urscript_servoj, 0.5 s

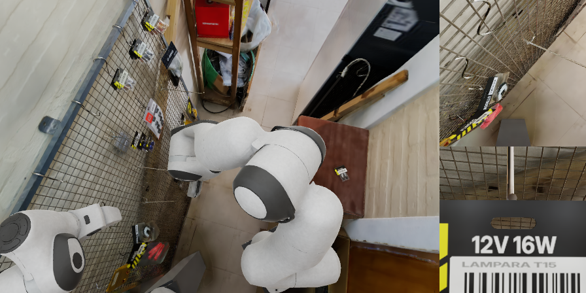R joints -25 29 47 -135 131 190 -127, 404 -95 262, 22 29 -93, 80 -59 0, 40. L joints 1 -39 -1 -159 0 119 45, 321 233 501, -2 0 -100, 1 -100 0, 78. Camera 169 -118 1219, 29 -13 -95, -44 -90 -2
servoj([-0.4434, 0.5071, 0.8253, -2.3580, 2.2914, 3.3208, -2.2103]) # right
rq_move(123) # right
servoj([0.0185, -0.6888, -0.0122, -2.7811, -0.0015, 2.0755, 0.7861]) # left
rq_move(0) # left

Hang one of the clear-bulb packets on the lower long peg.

servoj([-0.3725, 0.5290, 0.7789, -2.3212, 2.2796, 3.3258, -2.1823]) # right
rq_move(134) # right
